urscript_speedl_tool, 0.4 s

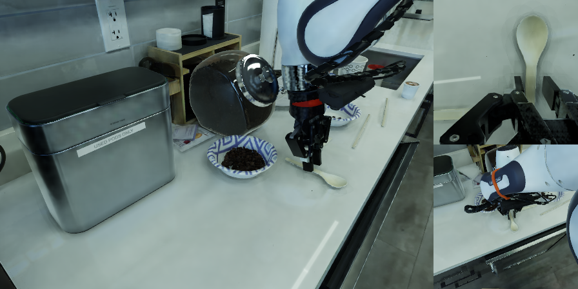R 209 380 515, 19 96 -19, -72 1 -69, 30. Camera 405, 0 54 84, 100 0 0

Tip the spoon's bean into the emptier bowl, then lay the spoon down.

speedl(in_tool([0.029, 0.000, -0.098, 0.00, 0.00, 0.00]), a=5)
rq_move(167)
